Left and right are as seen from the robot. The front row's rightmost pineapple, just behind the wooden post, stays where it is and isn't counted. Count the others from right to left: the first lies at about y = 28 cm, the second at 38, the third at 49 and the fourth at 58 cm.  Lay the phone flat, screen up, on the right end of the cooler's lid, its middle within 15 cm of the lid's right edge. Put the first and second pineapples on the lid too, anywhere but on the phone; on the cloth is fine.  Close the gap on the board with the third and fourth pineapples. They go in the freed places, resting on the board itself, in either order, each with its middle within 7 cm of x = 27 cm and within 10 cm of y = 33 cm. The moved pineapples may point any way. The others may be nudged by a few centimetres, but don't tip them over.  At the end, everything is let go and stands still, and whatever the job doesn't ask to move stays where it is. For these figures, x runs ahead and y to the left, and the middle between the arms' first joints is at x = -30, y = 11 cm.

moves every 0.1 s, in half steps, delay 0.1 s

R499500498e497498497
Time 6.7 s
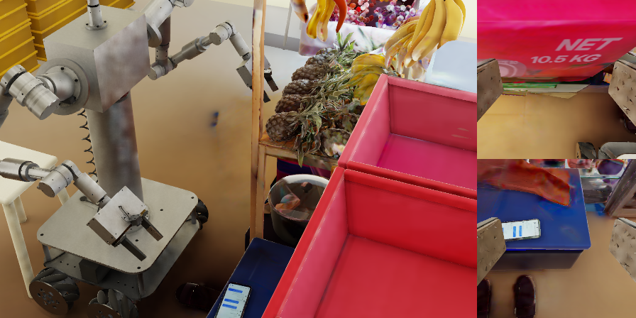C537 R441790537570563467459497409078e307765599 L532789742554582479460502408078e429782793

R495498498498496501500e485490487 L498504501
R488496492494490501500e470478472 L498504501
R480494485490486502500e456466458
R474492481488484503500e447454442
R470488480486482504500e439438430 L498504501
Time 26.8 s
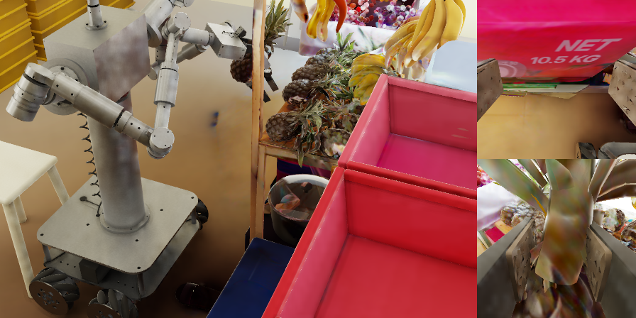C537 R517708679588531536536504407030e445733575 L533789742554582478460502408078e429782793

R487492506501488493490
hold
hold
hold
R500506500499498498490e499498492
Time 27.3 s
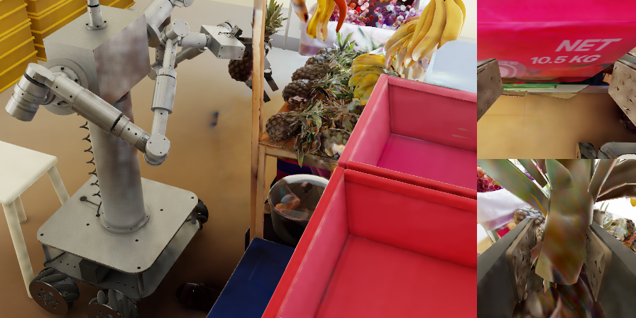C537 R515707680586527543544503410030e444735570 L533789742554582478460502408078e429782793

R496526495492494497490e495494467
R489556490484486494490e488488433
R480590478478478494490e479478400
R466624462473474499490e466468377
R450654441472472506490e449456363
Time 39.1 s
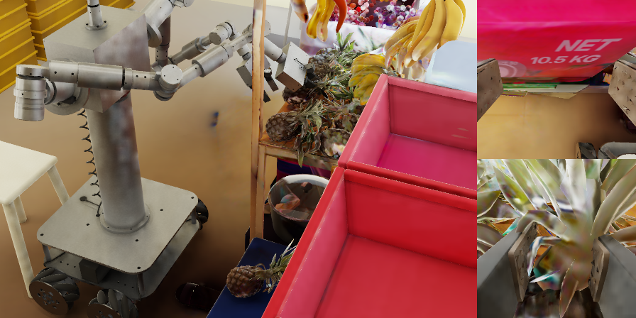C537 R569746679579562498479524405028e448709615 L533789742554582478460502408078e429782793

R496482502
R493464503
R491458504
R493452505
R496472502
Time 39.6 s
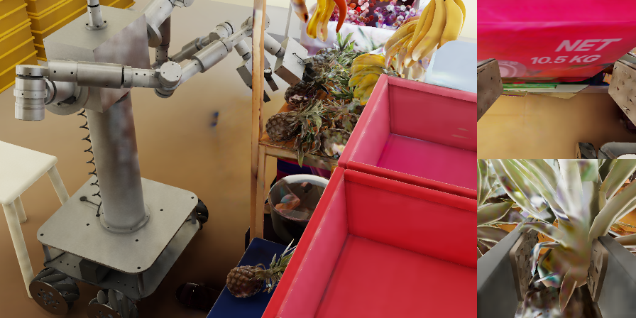C537 R568741679578563497479522405027e448707615 L533789742554582478460502408078e429782793

R499490503
hold
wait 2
R501496502e501502497
R500492504503496497490e504506485
R499486507505490496490e508512468
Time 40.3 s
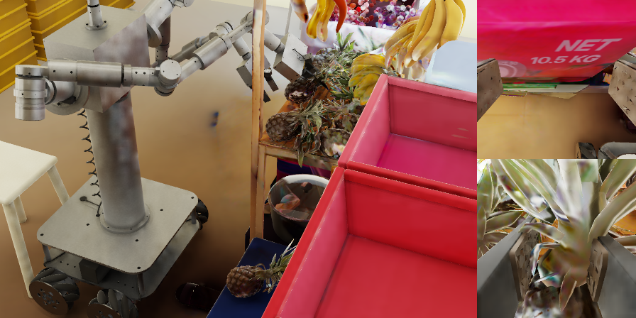C537 R567738680578562498479523405027e448706614 L533789742554582478460502408078e429782793

R496482506505486496490e510518458
R489480509506484493490e510522448
R479484511506480493490e511528434
R465490511506476493490e509532424
R449496509503472492490e505538415
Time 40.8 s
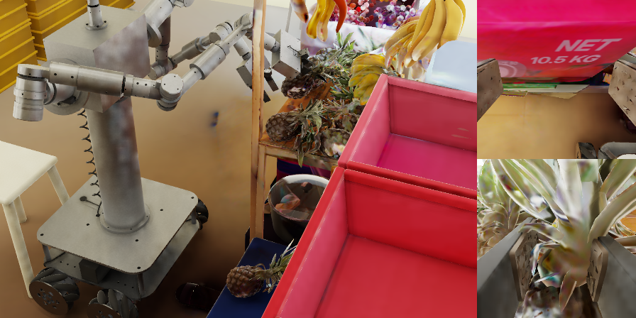C537 R563734683581558513496528404027e451712601 L533789742554582478460502408078e429782793

R432506510502470495490e500540410
R413518510503468497490e492542407
R394530511501466497490e487544405
R375540508499464498490e481542406
R361550506498464501490e475540406
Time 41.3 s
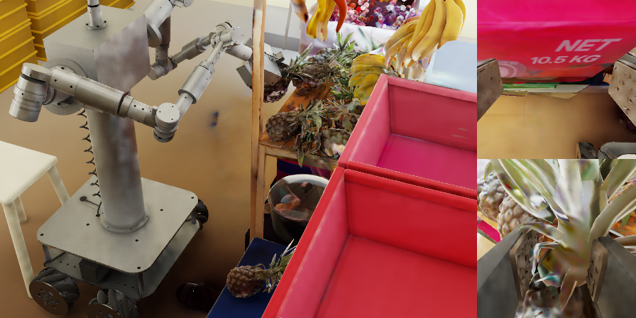C537 R540738687575554538526529408027e449722578 L533789742554582478460502408078e429782793

R350552502499464503490e471536412
R342554499498466505490e466534417
R343552494499468507490e466530426
R349546494499470507490e465526435
R365538491499474507490e467520444
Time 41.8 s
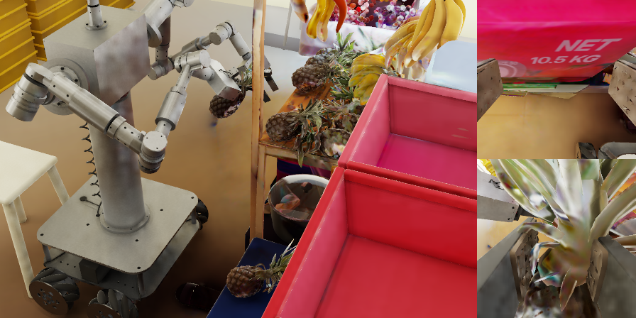C537 R499751688557557559553529420027e441730557 L533789742554582478460502408078e429782793

R387530490501480506490e472516455
R417522490500486504490e479512466
R452510495501492502490e488506481
R484502498e495502493
hold
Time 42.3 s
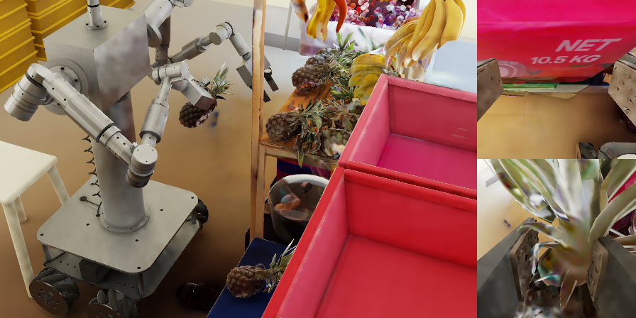C537 R477757686546560566563531429027e436734547 L533789742554582478460502408078e429782793

hold
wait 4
R502506490e495500489
R507530460500498500490e472506455
R509564420e440512417
R506594382e405512386
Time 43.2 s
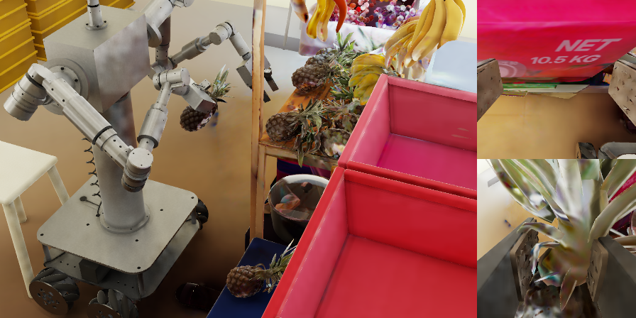C537 R477759683546558567564531430027e434734544 L533789742554582478460502408078e429782793

R490610356e377504372
R469616339e354488369
R446616331e341466379
R428606335497504503490e343448400
R419592348495508504490e355436423
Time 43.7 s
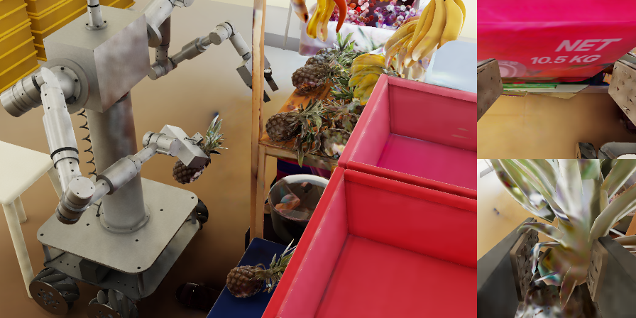C537 R470788642546559567564530430027e398731511 L533789742554582478460502408078e429782793

R421568373494508502490e383432446
R433548405494506502490e413440466
R458526444e451460482
R482510479e480484494
R496502495
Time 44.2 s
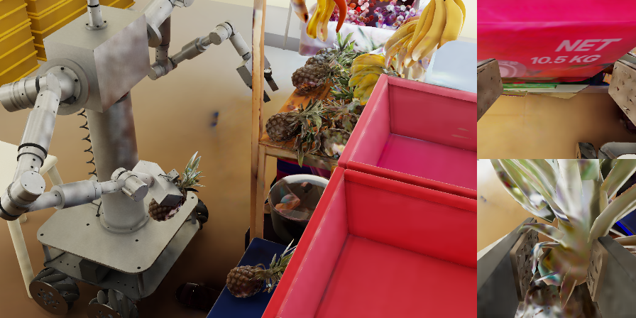C537 R455802617548562562561528426027e374718499 L533789742554582478460502408078e429782793

hold
hold
hold
R512506497499502498490e501510502
R547526484497510499490e512528508
R593548468497518497490e529550518
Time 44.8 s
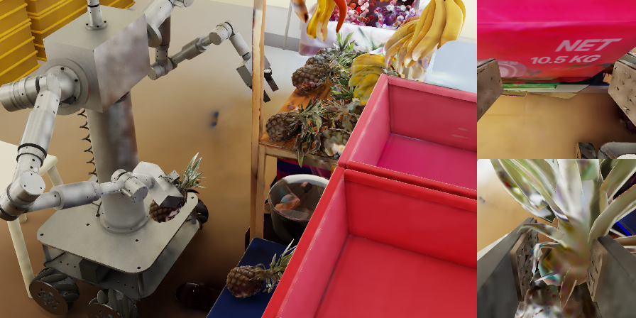C537 R457803616549562561559528424027e375720500 L533789742554582478460502408078e429782793

R633564460496524495490e546568530
R660574452494532496490e558582543
R674580449495538498490e568588556
R675580450497540497490e573586567
R668576455498540496490e575580577
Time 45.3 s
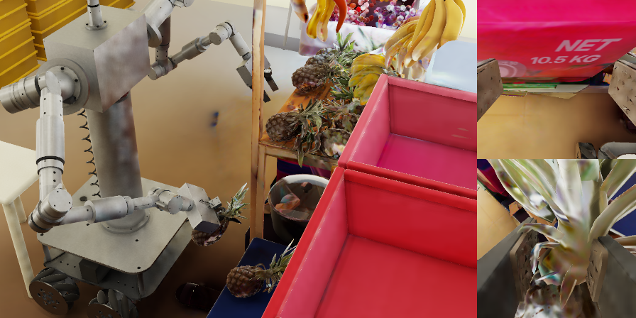C537 R495822602566563541535523409027e387738510 L533789742554582478460502408078e429782793

R650568468498538496490e573572582
R626562474499536498490e565560581
R596552485500530500490e553546573
R567538493500520500490e540530557
R538520497499512498490e524516535
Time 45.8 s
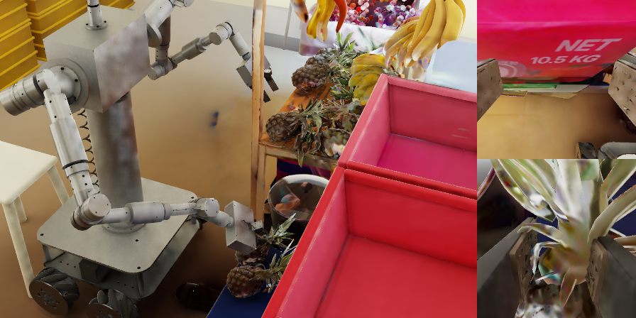C537 R528839594576563518504523403027e403753528 L533789742554582478460502408078e429782793

R513506501e508506514
hold
hold
hold
hold
R500498500500500500536
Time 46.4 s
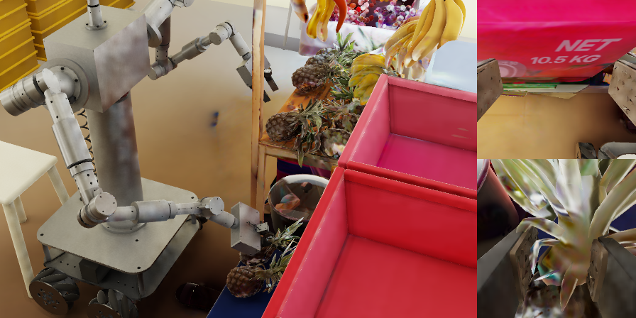C537 R531840594577562515501523403027e405755532 L533789742554582478460502408078e429782793

R497496499500500500536
R483478496500500500526
R466460493
R452444486
R441434484
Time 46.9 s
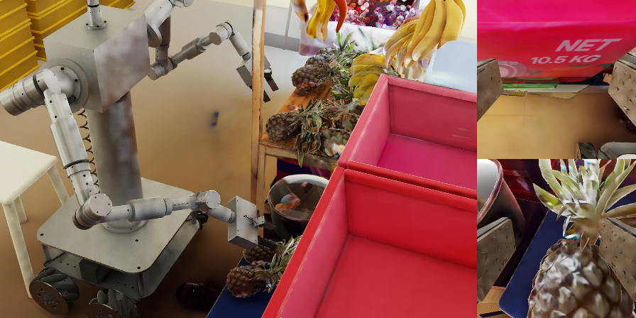C537 R527833594578561516502523403063e403752528 L533789742554582478460502408078e429782793

R437430481
R438430483
R448442486
R457452486
R478476490
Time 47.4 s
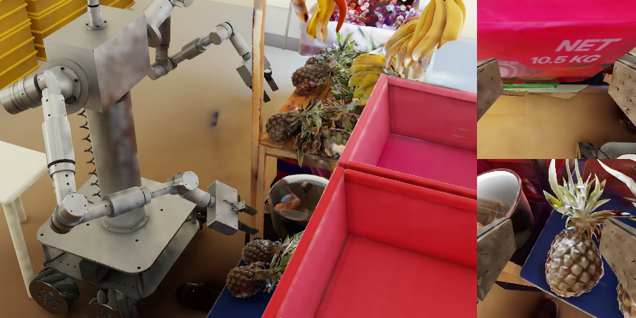C537 R512815591578561516502523403063e394744516 L533789742554582478460502408078e429782793

R494496496
hold
hold
hold
L502474490499500498483
L505448481498500496483
